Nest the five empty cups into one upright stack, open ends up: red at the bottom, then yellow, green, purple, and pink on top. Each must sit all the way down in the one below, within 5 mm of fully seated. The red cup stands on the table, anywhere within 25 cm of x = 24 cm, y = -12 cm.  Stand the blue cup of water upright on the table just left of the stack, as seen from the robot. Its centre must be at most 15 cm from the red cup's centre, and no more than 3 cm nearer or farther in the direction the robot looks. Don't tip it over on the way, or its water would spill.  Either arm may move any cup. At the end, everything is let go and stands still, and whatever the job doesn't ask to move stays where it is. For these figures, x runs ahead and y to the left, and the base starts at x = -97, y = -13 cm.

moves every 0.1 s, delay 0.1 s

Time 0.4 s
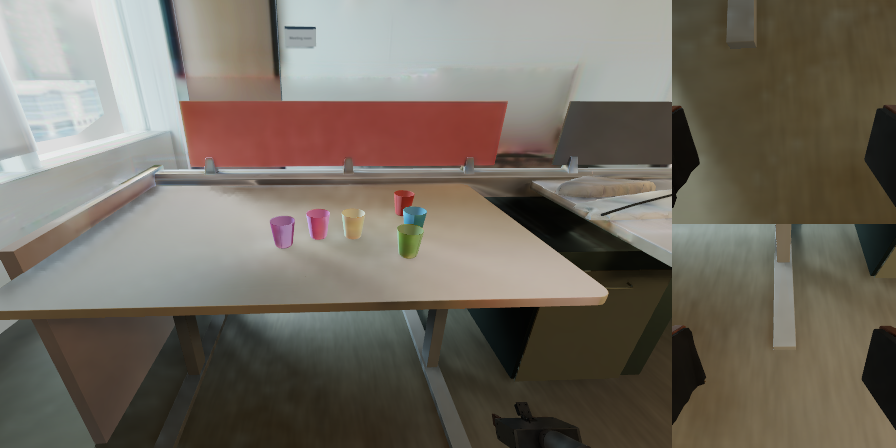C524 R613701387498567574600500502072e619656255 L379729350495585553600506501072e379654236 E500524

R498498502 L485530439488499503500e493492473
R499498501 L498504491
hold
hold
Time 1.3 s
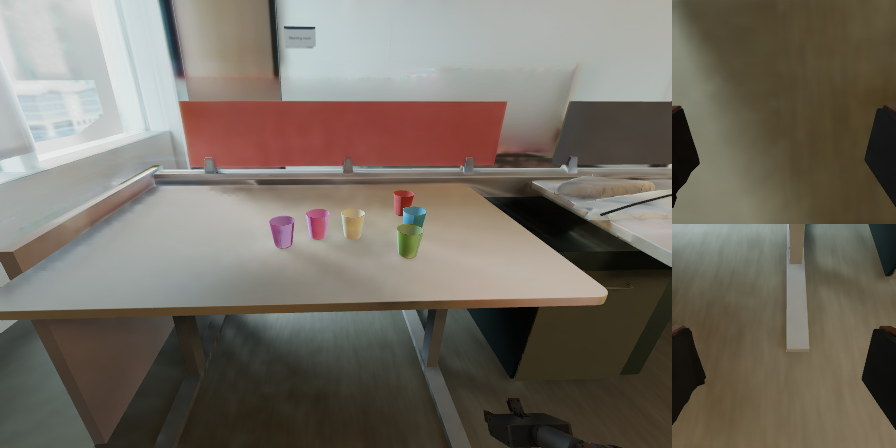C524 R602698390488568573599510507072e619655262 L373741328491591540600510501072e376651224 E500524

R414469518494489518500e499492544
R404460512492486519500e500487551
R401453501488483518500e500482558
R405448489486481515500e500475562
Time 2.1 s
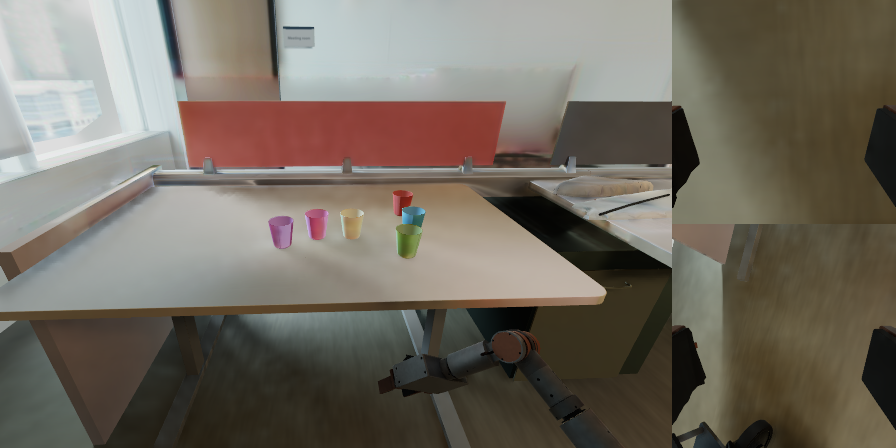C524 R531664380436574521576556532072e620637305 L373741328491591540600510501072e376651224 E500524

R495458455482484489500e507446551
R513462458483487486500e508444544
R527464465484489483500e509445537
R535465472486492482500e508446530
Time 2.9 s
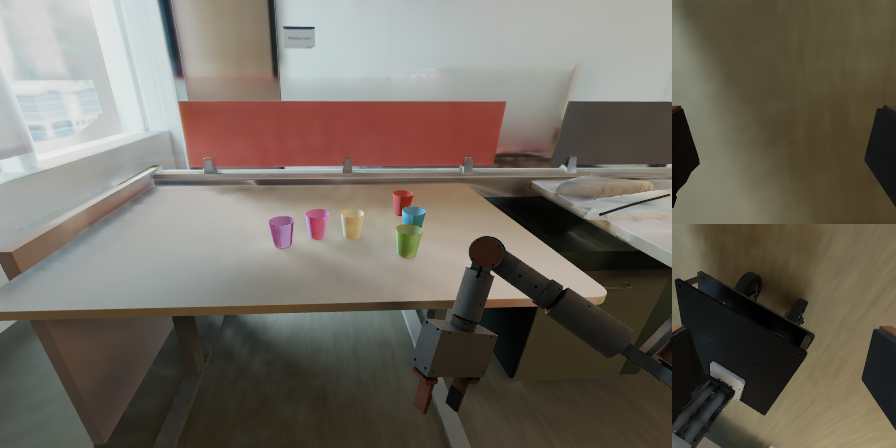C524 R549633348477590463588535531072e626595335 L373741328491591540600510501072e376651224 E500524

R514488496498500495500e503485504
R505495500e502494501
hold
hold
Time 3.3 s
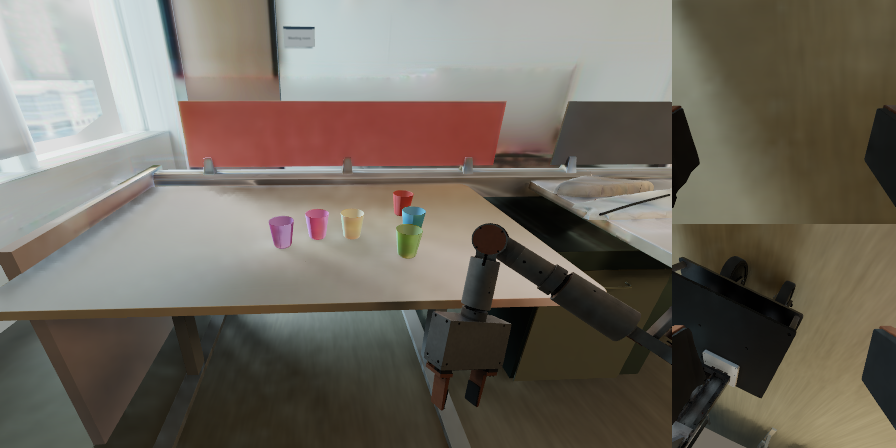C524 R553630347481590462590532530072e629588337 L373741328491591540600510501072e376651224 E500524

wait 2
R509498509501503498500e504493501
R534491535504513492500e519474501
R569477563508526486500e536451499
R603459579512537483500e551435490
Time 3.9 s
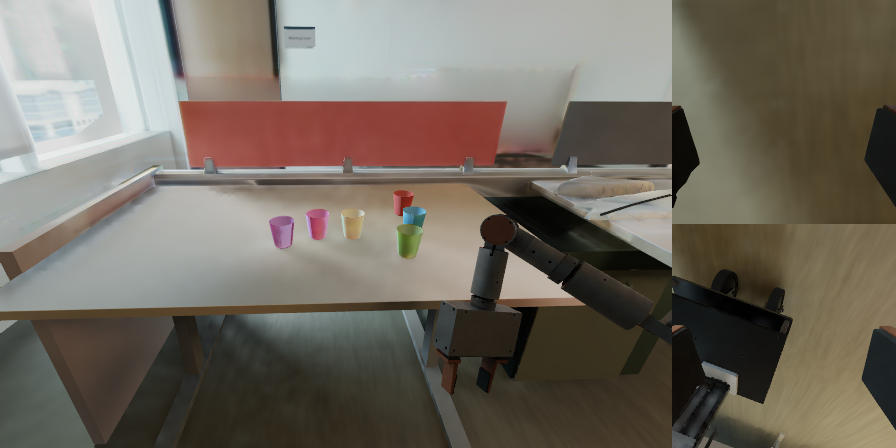C524 R568626362485594470597519513072e637578335 L373741327491591540600510501072e376651224 E500524

R630443578514545484500e559429478
R648432562514549488500e562433464
R588458529508528494500e535463476
R585460513507527497500e531471472
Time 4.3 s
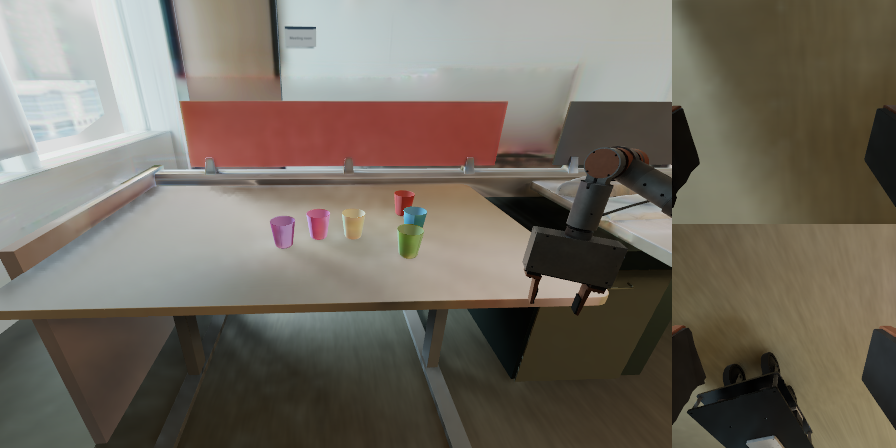C524 R616605386492599493591504458072e657555326 L373741328491591539600510501072e376651224 E500524

R620452507508539498500e543467458
R611457496508536500500e538474458
R566476492505521501500e523487473
R523491496502507501500e508496490
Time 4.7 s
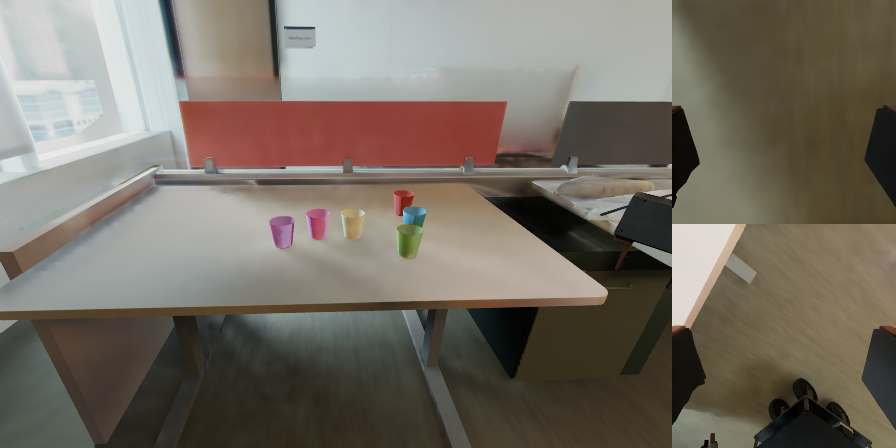C524 R661588386494600507559509420072e671545313 L374740329491591540600509500072e376651225 E500524

R503498499
hold
hold
hold
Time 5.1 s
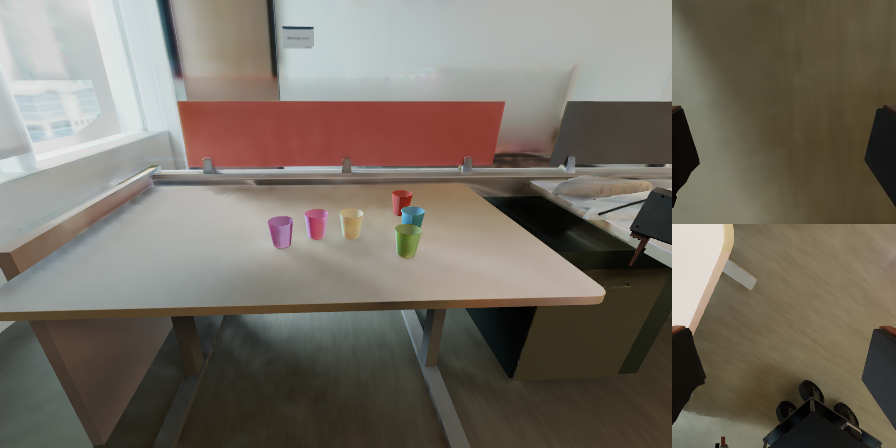C524 R661588387494600507559509420072e673544311 L374740328491591540600509501072e376651224 E500524

R500498500500500500460
R500496500500500500460
R500497500500500500477
R500499501500500500492
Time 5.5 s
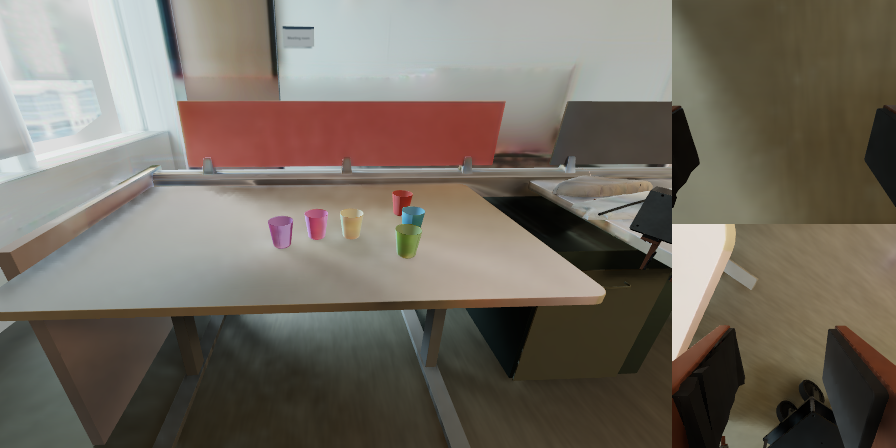C524 R661587387494600507559509420031e672543311 L374740328491591540600509501072e376651224 E500524

hold
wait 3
B505499504
B510498507
B515498510
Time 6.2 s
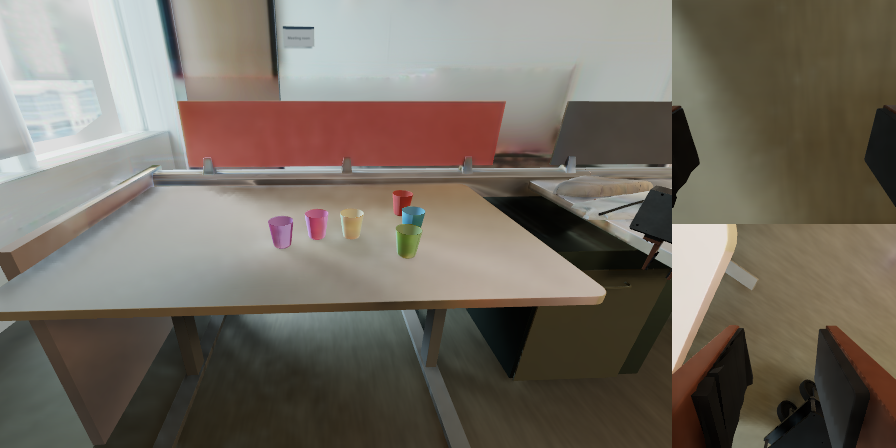C524 R660587388494600507559509420029e672543313 L373740328491591540600509501072e376651225 E500524

B518497512
B519497513
B519497513
B519497513
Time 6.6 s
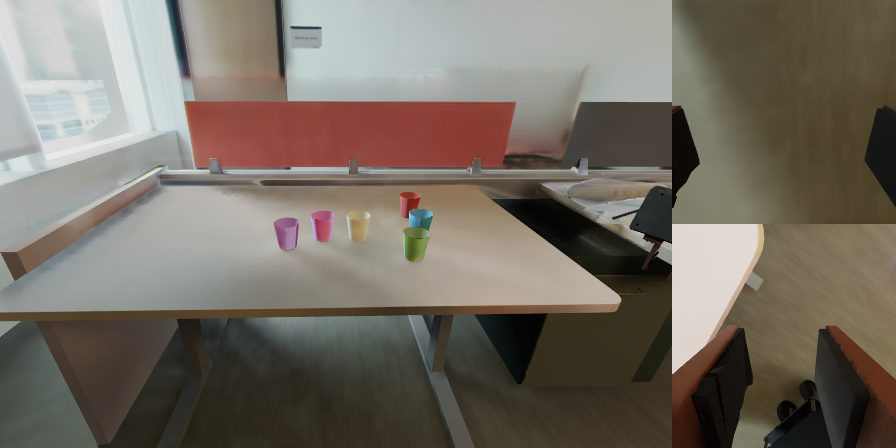C525 R662591384494600507559509420029e675547308 L376744323491591540600509501072e379655220 E500524

B519497513
B519497513
B519496514
B519496514
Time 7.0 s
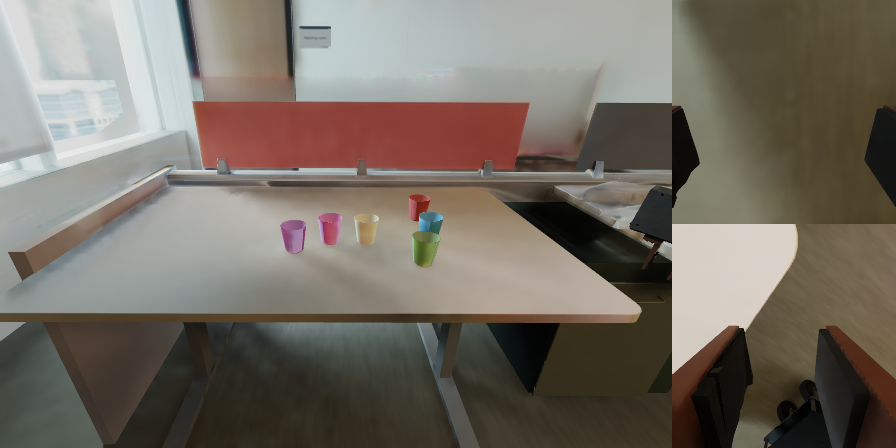C525 R660590388494600507560509420029e673546312 L374743326491591540600509502072e378654222 E500524

B519496514
B520497513
B520497513
B520497514
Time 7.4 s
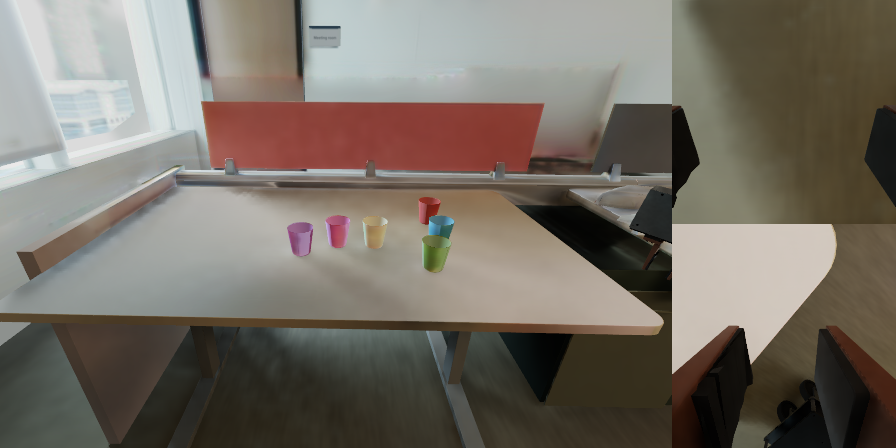C525 R657592386494600507559509420029e669548310 L370745327491591540600509501072e373655223 E500524

B519497514
B519497514
B519496514
B519496513
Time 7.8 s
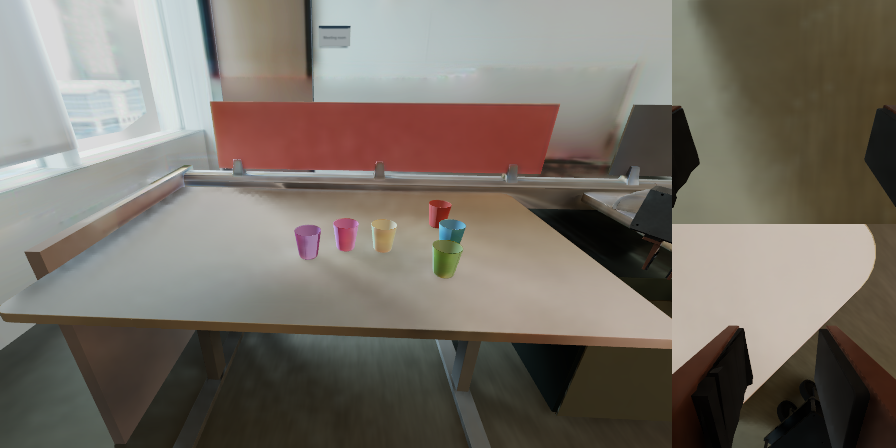C525 R659589387494600507560509420029e671545311 L373742325491591540600509502072e377653221 E500524

B519496513
B519497513
B519497513
B519497513
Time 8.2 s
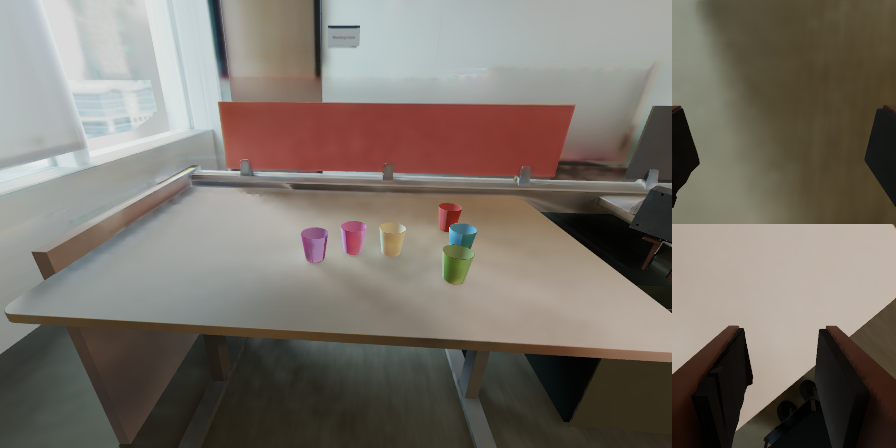C525 R659587389494600507560509421029e672543314 L374740326491591540600509503072e378650222 E500524

B519497513
B519497514
B519497514
B520497514
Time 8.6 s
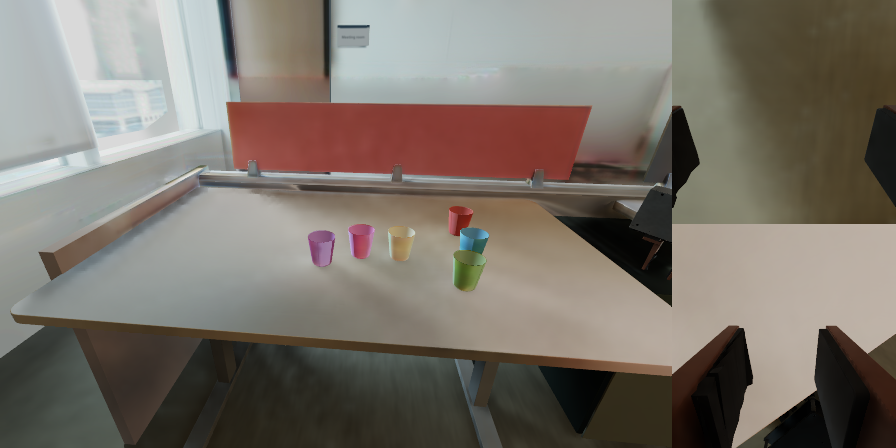C525 R659586385494600507560509420029e671542309 L372739324491591540600509502072e376650220 E500524

B520497514
B520497513
B519497513
B519497513
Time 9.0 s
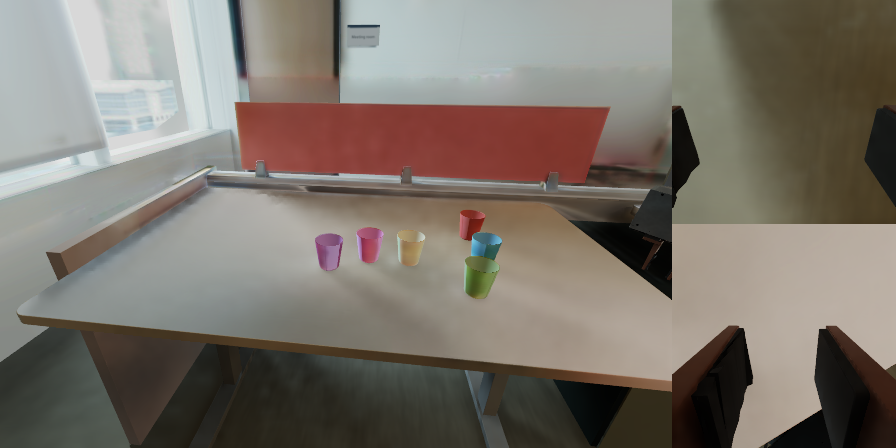C524 R663587391494600507560509420029e675543315 L376740328491591540600509502072e381651224 E500524

B519497514
B519497514
B519497514
B519498513
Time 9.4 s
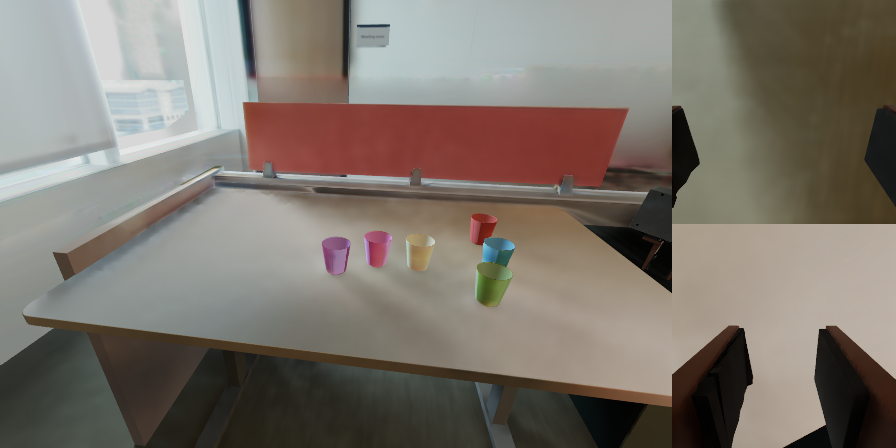C525 R659590387494600507560509420029e671546311 L372743325491591540600509502072e376654222 E500524

B519498513
B520498514
B520498514
B520498514
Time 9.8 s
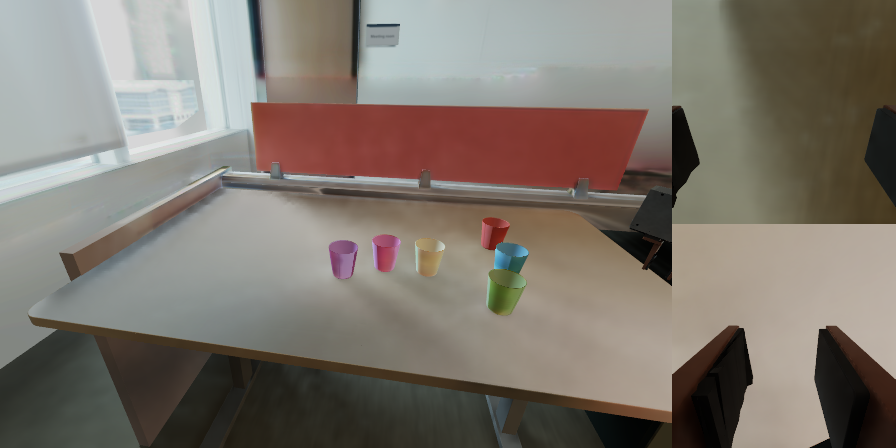C525 R657591388494600507560509420029e669547312 L370744327491591540600509502072e374654223 E500524

B520499513
B519499513
B519499513
B519498513
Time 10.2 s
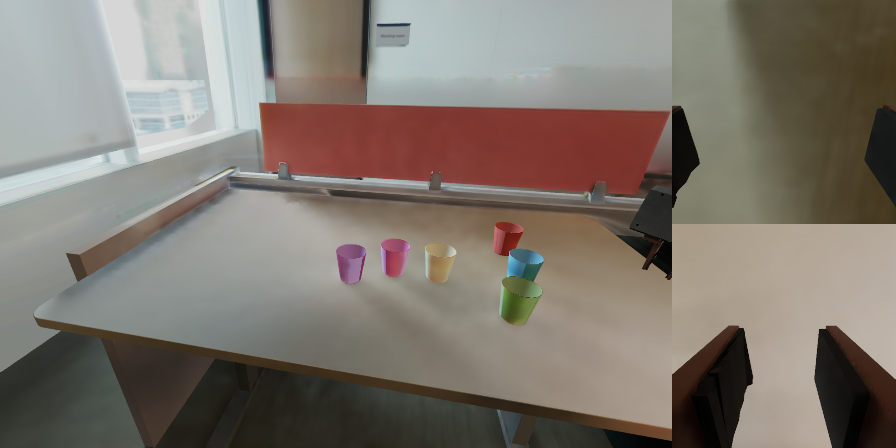C525 R661590389494600507560509420029e673546313 L374743328491591540600509502072e378654224 E500524

B520498514
B520498514
B520498514
B520498514
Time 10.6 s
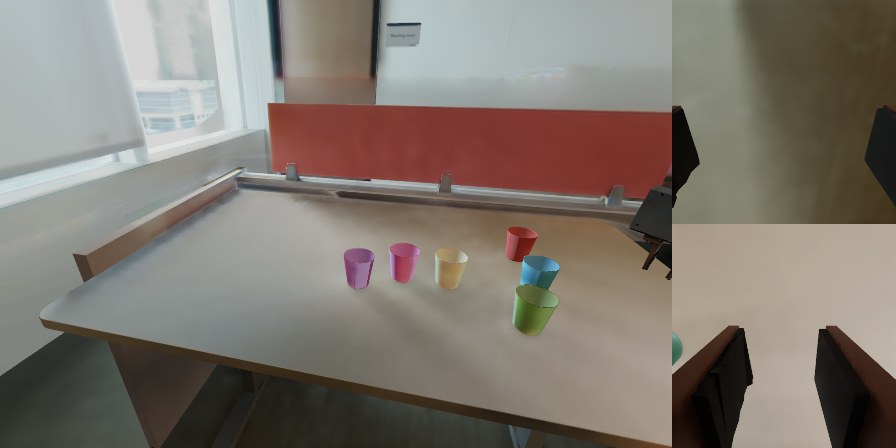C525 R659588383494600507558509419029e670544307 L372741327492591540600509500072e373652223 E500524

B519498513
B519499513
B519499513
B520499513
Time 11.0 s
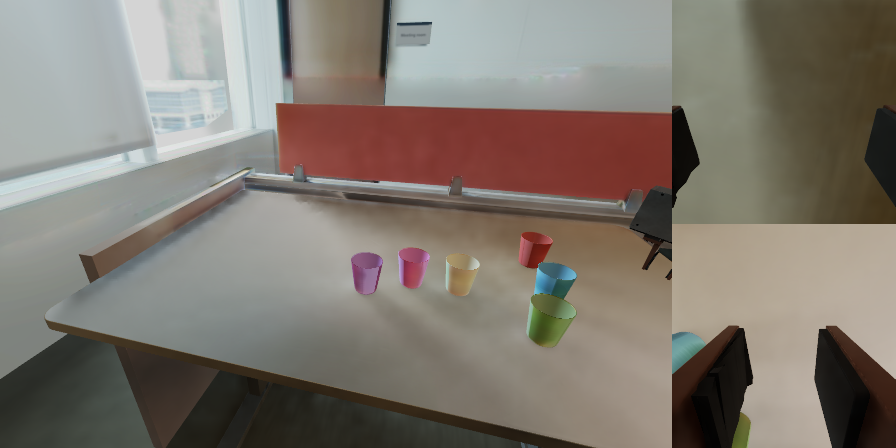C525 R659588387494600507559509420029e671544311 L372741328491591540600509501072e375652224 E500524

B520498514
B520498514
B520498514
B519498513
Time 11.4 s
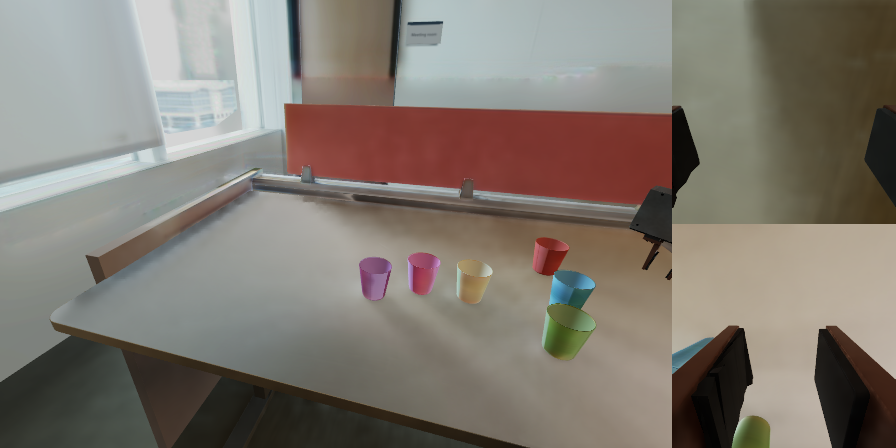C524 R661586387494600507559509420029e673542311 L374739327491591540600509501072e377650224 E500524

B519498513
B519498513
B520499514
B520499514
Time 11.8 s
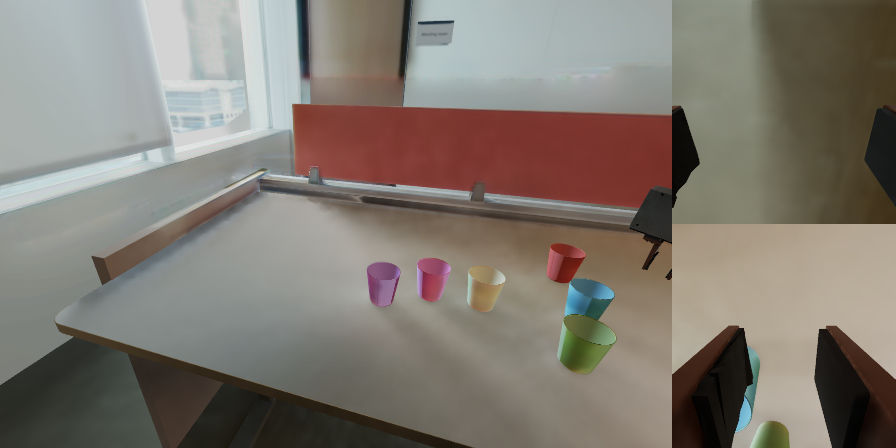C524 R659587387494600507560509420029e671544311 L373741325491591540600509502072e376651221 E500524

B520499514
B520498514
B519498514
B519498513
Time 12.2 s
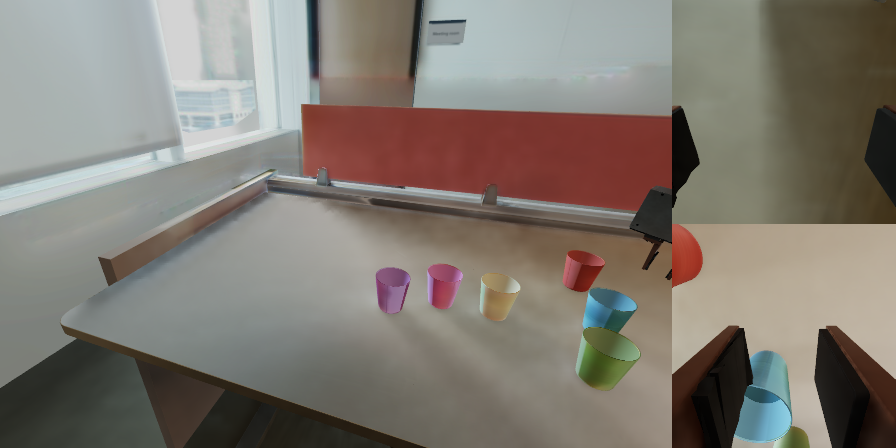C524 R660590389494600507560509420029e672546313 L374743327491591540600509502072e377654224 E500524

B519498513
B520498513
B520498513
B520498514
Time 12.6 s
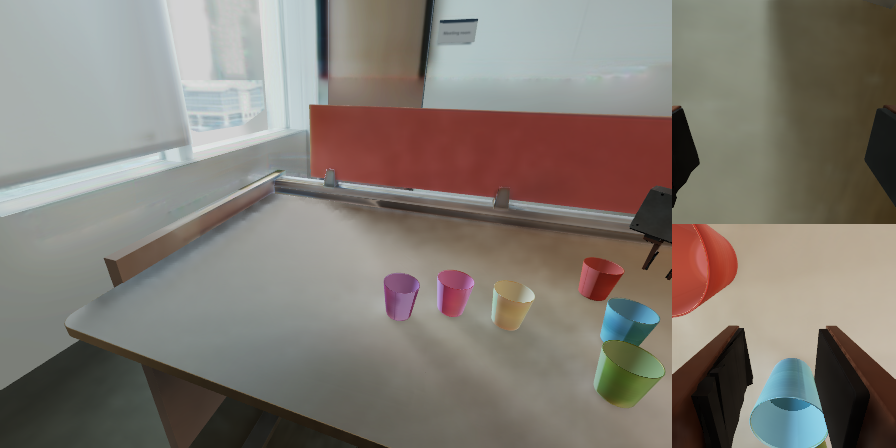C525 R658588388494600507559509420029e669544312 L371741328491591540600509501072e374652224 E500524

B520498514
B520498514
B520498513
B519498513
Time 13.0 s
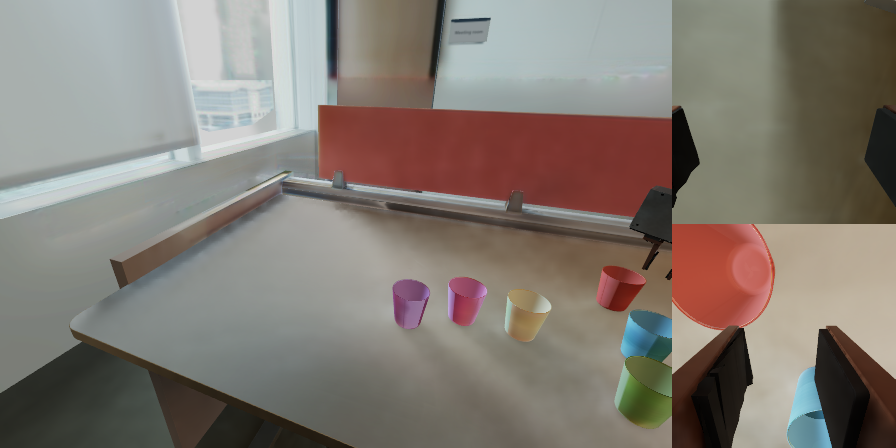C524 R659587387494600507560509420029e671543311 L373740325491591540600509502072e376650221 E500524

B514499510
B509500506
B505500504
hold
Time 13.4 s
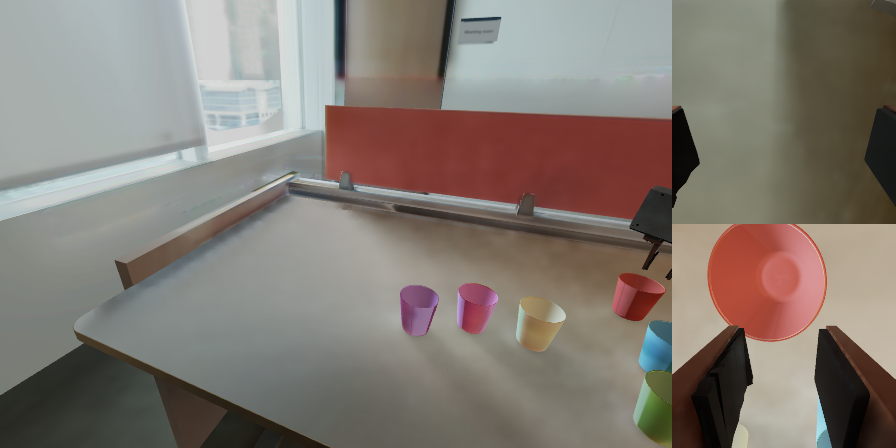C525 R661590386494600507559509420029e673546310 L374743326491591540600509501072e377654222 E500524

hold
hold
E320521
E320521
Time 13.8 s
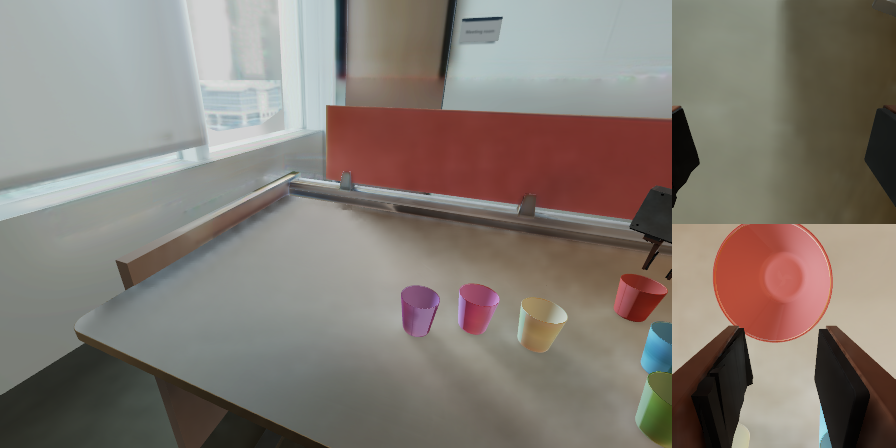C525 R661590386494600507559509420029e673546310 L374743326491591540600509501072e377654222 E491525

E367508
E437501
E486501
hold
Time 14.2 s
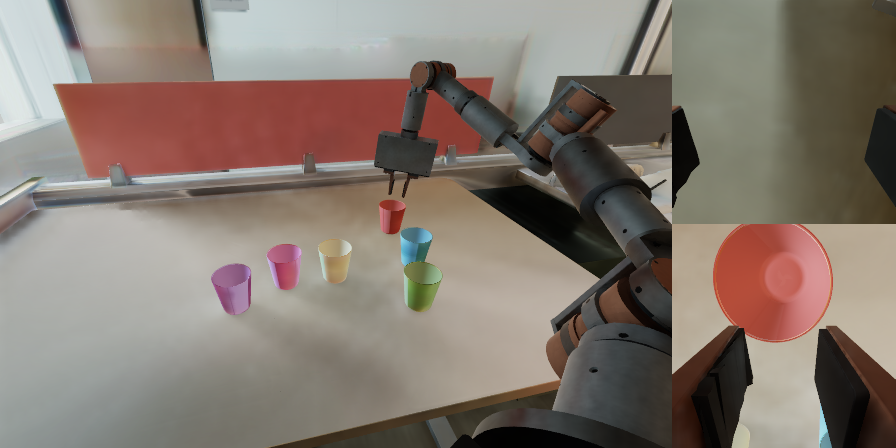C529 R540585450491600502595509471029e595541396 L345739232469591527579509560072e409649150 E464529

hold
R507500501e503500499
R518498504e509499498
R519498505e509499498
R509499503e504500499
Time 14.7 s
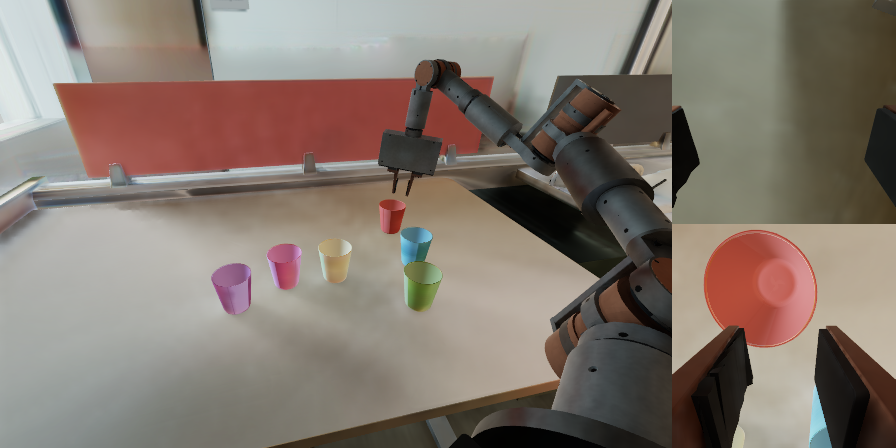C529 R545585451491600502595509471029e597541395 L345739231469591527579509560072e409649150 E464529

hold
hold
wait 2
R502514502e504506500
R506539505e512517500
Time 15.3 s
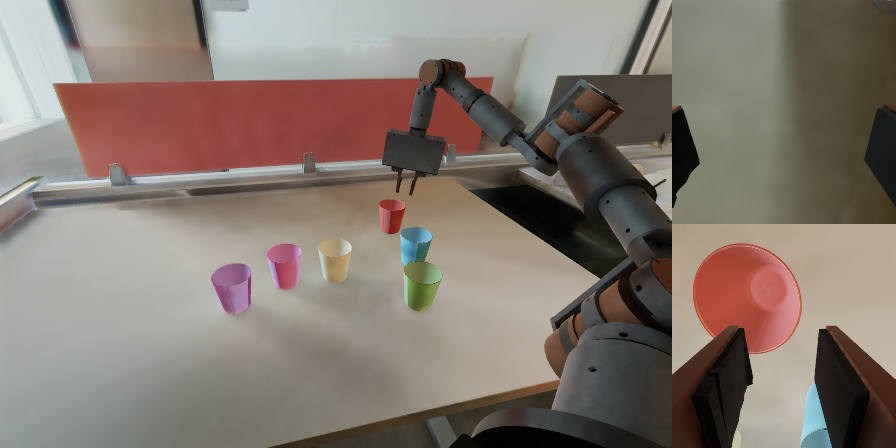C529 R546587452491600503595510471029e599543395 L345739231469591527579509560072e409649150 E464529

R508544505e514518500
R506523501e507509500
R502505499
hold
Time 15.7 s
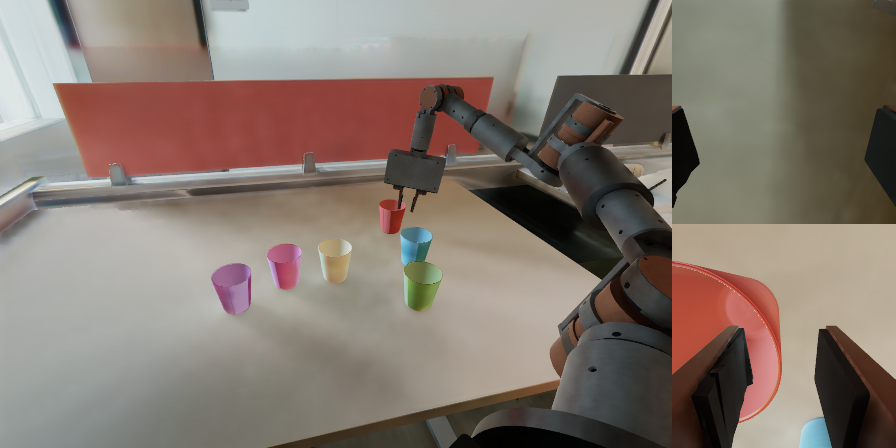C529 R548598453491600502595509471029e602547395 L345739231469591527579509560072e409649150 E464529

hold
hold
R500500500500500500471
R500500500500500500471
R500500500500500500493
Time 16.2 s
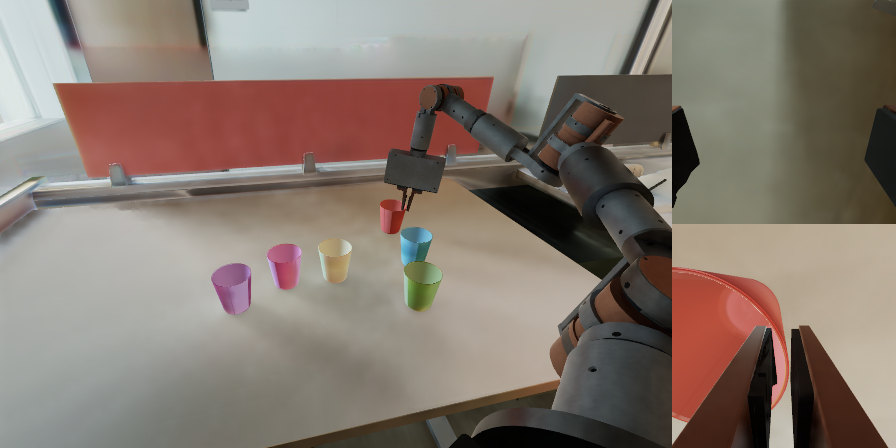C529 R548598453491600502595509471006e602547395 L345739231469591527579509560072e409649150 E464529

R500500500500500500495
R500500500500500500495
R500500500500500500495
R500495500
R501489500
R500487500
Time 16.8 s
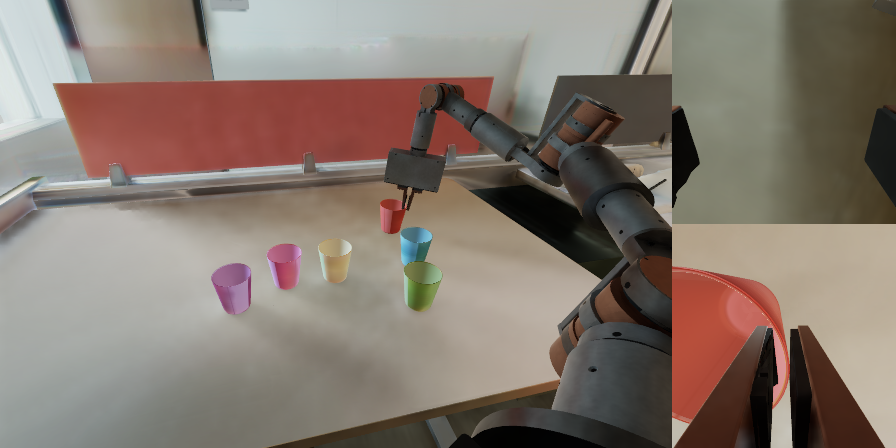C529 R548597453491600502595509471006e602547395 L345739231469591527579509560072e409649150 E464529

R499488500
R499493500
R500498501
hold
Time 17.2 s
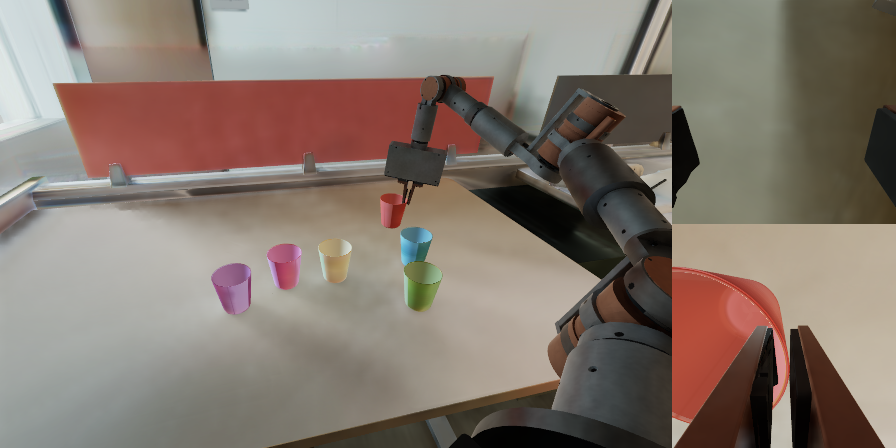C529 R548593453491600502595509471006e600545395 L345739231469591527579509560072e409649150 E464529

hold
hold
R475498487500491500495e490499502
R424496454500471499495e469497507
R398497424499458498495e454496508
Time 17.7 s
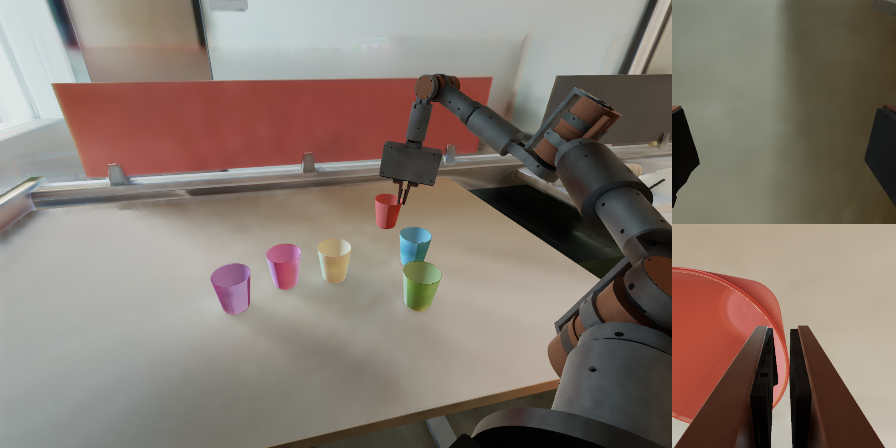C529 R533592444491600501599509490006e595545396 L345739232469591527579509560072e409649150 E464529

R424501432499467498495e462498506
R471502470500486499495e484500502
R496500495
hold
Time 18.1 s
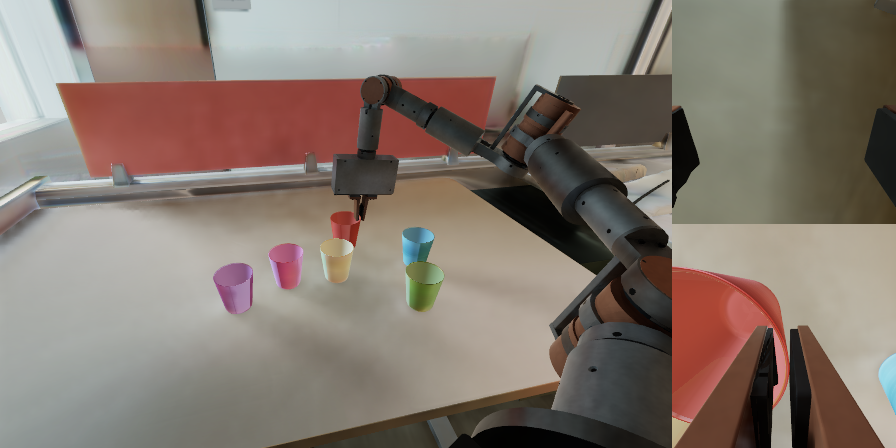C529 R514592426493600497598507520006e585544398 L345739232469591527579509560072e409649150 E464529

hold
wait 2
R500503500500500500505
R500505501
R500505501
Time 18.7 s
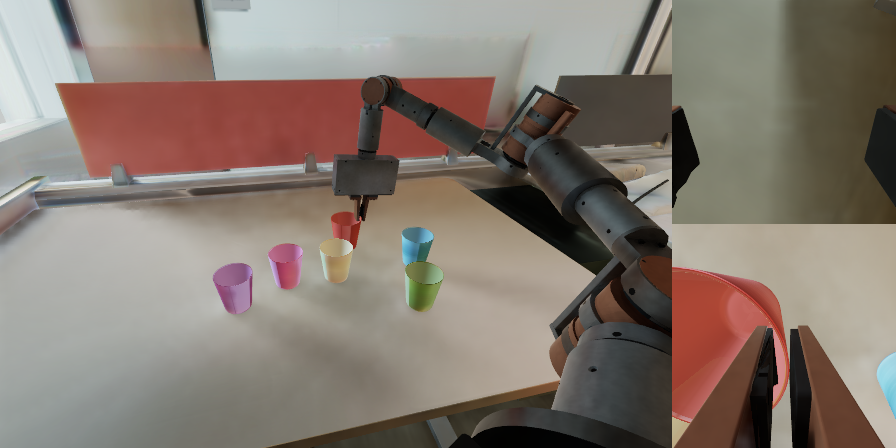C529 R514593426493600497598507520006e585544398 L345739231469591527579509560072e409649150 E464529

R500504500
R501504500
R500504500
R500503500
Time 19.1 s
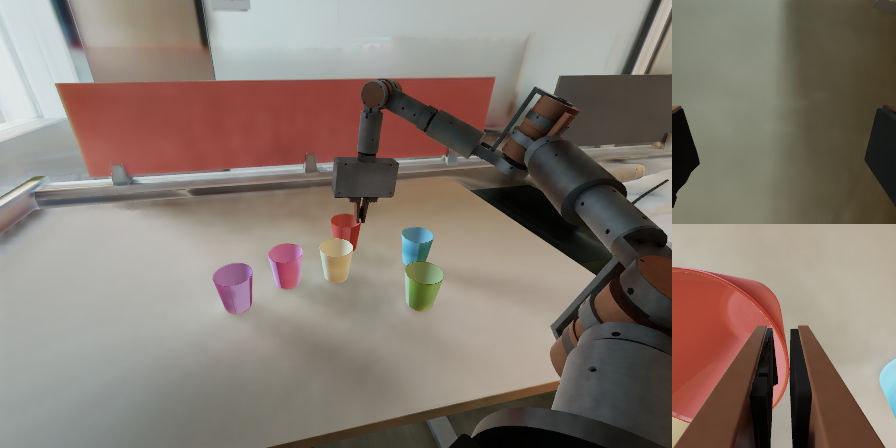C529 R514594427493600497598507520006e585545398 L345739231469591527579509560072e409649150 E464529

R500503500
R500503500
R501502500
R501502500
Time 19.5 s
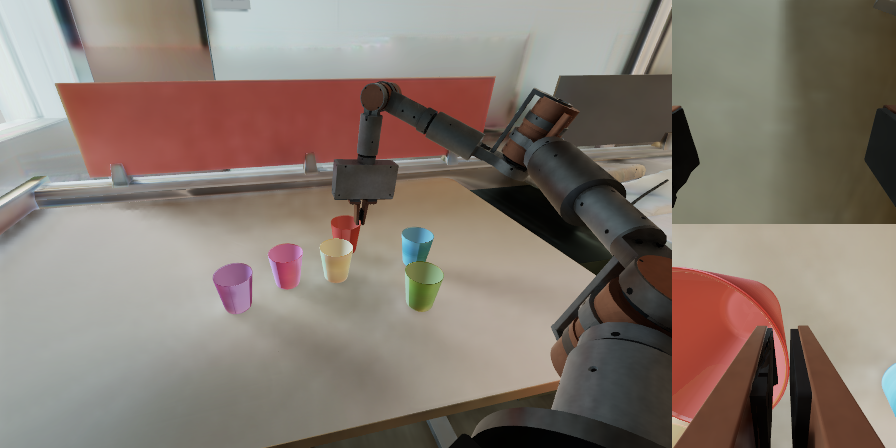C529 R514595427493600497598507520006e586545398 L345739231469591527579509560072e409649150 E464529

R500503500
R500503500
R500503500
R500503500
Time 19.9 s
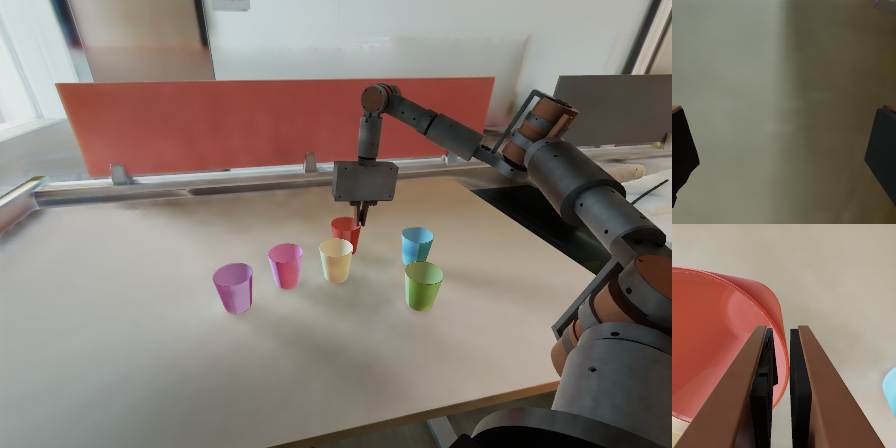C529 R514596427493600497598507520006e586546398 L345739231469591527579509560072e409649150 E464529

R500502500
R500502500
hold
hold
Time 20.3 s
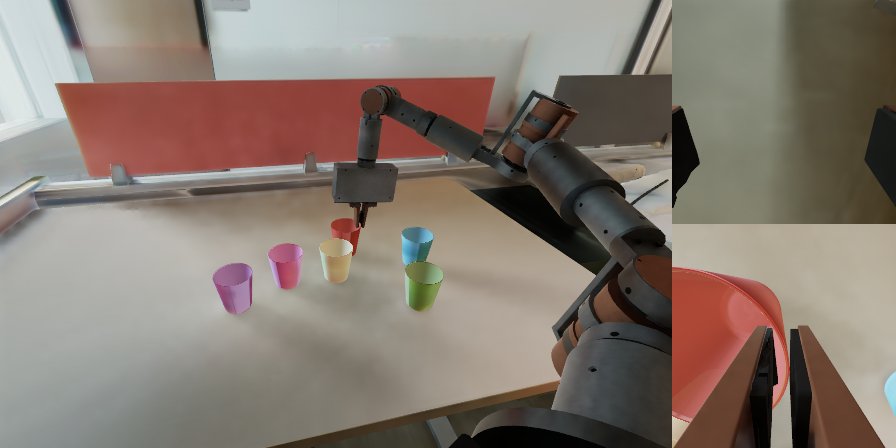C529 R514597427493600497598507520006e586546398 L345739231469591527579509560072e409649150 E464529

hold
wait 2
R500500500500501500522
R500500500500501500522
R500495500500500500506
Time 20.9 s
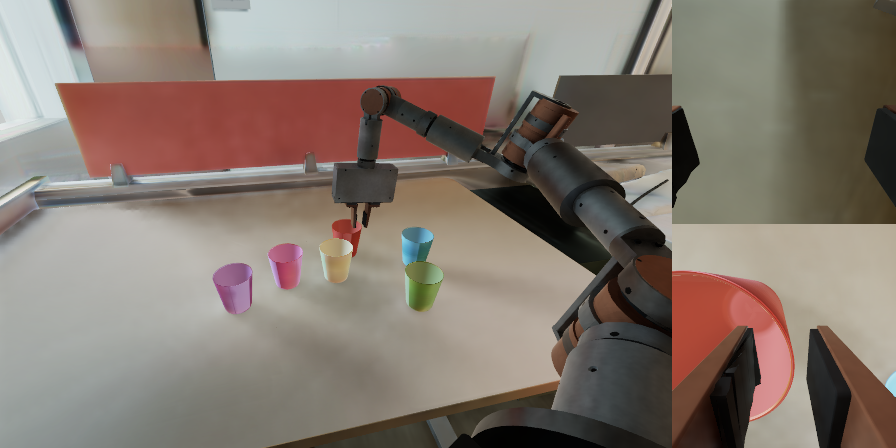C529 R514597427493600497598507520028e586546398 L345739231469591527579509560072e409649150 E464529

R500490500
R500488500
R500487500
R499487500
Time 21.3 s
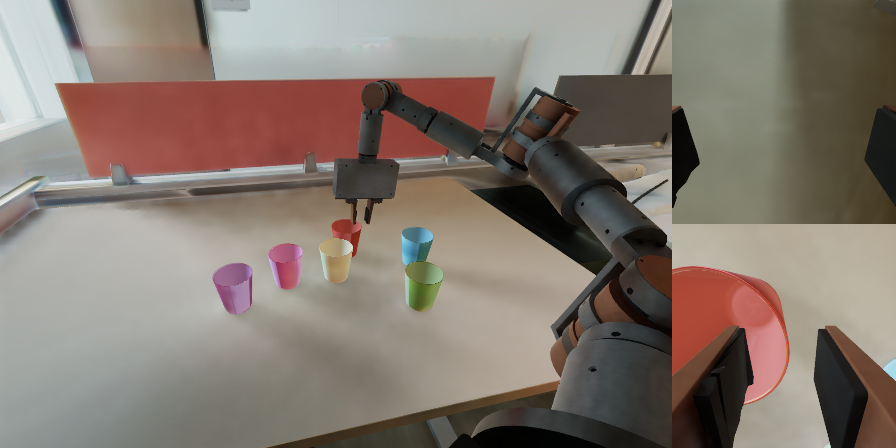C529 R514593427493600497598507520028e585545398 L345739231469591527579509560072e409649150 E464529

R499487500
R500493500
hold
hold
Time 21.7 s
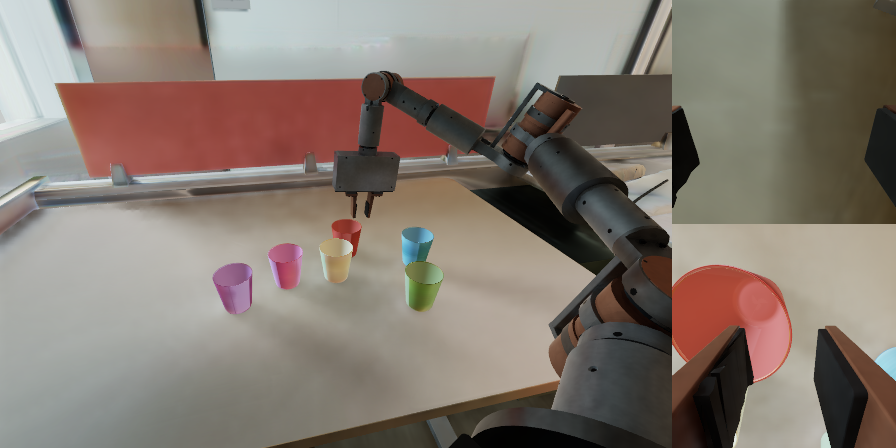C529 R514590427493600497598507520028e585543398 L345739231469591527579509560072e409649150 E464529

hold
R497498494e500499500
R490496477e502499500
R486495459501500502500e505498499
R488496449e508498499
